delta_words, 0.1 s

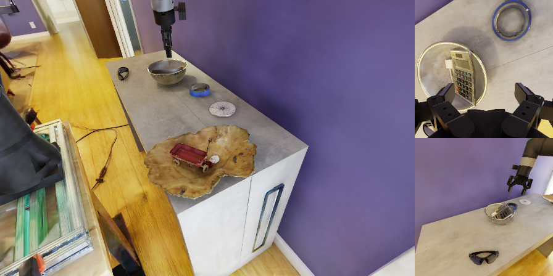R -169 259 864, -6 98 19, 9 19 -98, 85. Camera 443, -3 65 76, 100 5 0

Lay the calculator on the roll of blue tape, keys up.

R left 35 down 43 away 45 tipaway 1 ccw 2 tipleft 1
